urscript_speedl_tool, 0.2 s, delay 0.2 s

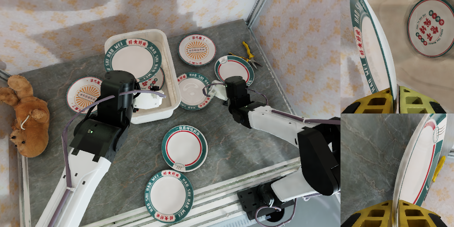R 271 712 341, 22 65 73, 17 -76 63, 5. L -119 497 252, -3 60 80, -5 80 -60, 5. Camera 753, 0 95 30, 100 0 0

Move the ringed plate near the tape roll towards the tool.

speedl(in_tool([-0.002, 0.021, -0.050, -0.08, 0.01, -0.01]), a=5) # right
rq_move(255) # right
speedl(in_tool([0.000, -0.001, 0.002, 0.02, 0.00, 0.01]), a=5) # left
rq_move(255) # left
